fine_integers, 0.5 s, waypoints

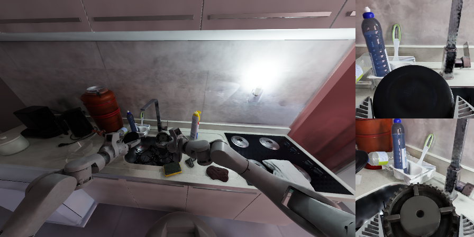R 543 116 172, 67 58 -47, 66 -76 0, 99. L 542 339 172, 89 -7 -44, -7 -100 0, 105. Base. Camera 54 26 660, 84 -1 -54, 0 -100 0
54342,11624,17167,-22694,-8498,-13653,9890,54170,33852,17156,26338,-950,16375,10532,0,0,0

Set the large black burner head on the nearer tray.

54358,11628,17186,-22694,-8497,-13655,8855,54159,33867,17138,26357,-959,16377,9489,35,-2104,-489
